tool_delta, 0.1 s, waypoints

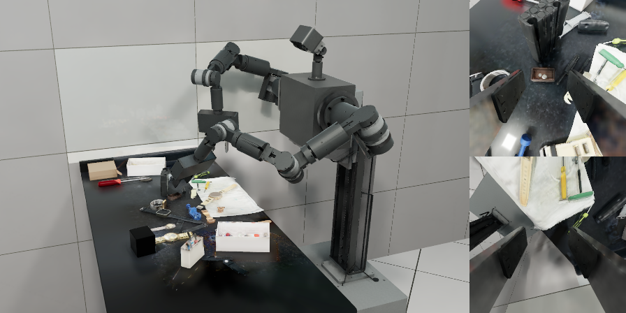R -60 658 1905, 4 99 16, -96 0 27, 50. L -205 735 1737, -45 77 46, 71 0 70, 50. Camera 811, 0 34 94, 100 0 0

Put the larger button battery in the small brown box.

R500500502500500500501 L476499459501499500501
